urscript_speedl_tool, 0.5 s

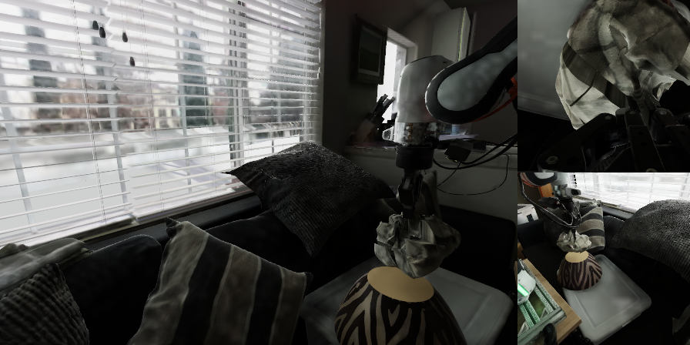R 359 233 579, 1 100 2, -67 3 -74, 10. Camera 732, -1 21 98, 100 3 0

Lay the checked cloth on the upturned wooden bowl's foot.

speedl(in_tool([0.000, 0.005, 0.091, 0.01, -0.01, 0.01]), a=5)
rq_move(255)
